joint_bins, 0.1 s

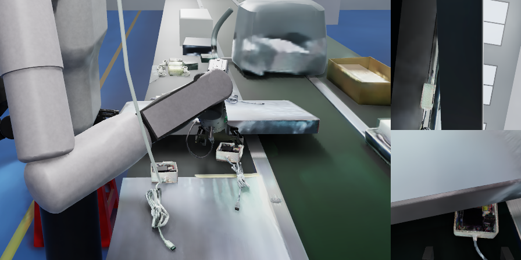R joints 10 23 -37 -109 -8 43 51, 337 68 70, 16 71 -68, 97 -22 0, 69. L joints 72 11 22 -101 -102 -14 -67, 102 149 80, 100 -1 -1, 1 18 98, 38. Camera 236 -973 506, 4 93 -36, 100 -4 0

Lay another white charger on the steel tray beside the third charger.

129 127 128 130 128 128 128 255 128 128 128 128 128 128 128 0
